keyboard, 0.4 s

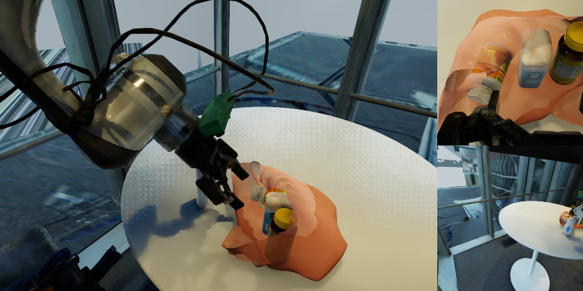R 56 382 419, 69 71 -14, -19 -1 -98, 87. Camera 483, 1 54 84, 100 -1 0

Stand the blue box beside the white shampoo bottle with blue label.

> d22 f10 s5 i1 q1 j3 x35
